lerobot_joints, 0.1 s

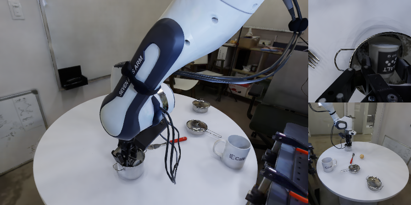R joints 44 56 -22 -103 38 152 -10, 574 222 41, 0 0 -100, -11 99 0, 42. Camera 245 531 513, 54 -70 -47, -78 -63 5
{"j1.pos": 44.3, "j2.pos": 56.0, "j3.pos": -21.9, "j4.pos": -103.1, "j5.pos": 38.5, "j6.pos": 151.8, "j7.pos": -9.5, "grip.pos": 47}

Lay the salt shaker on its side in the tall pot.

{"j1.pos": 44.4, "j2.pos": 56.0, "j3.pos": -21.9, "j4.pos": -103.0, "j5.pos": 38.4, "j6.pos": 151.8, "j7.pos": -9.4, "grip.pos": 7}
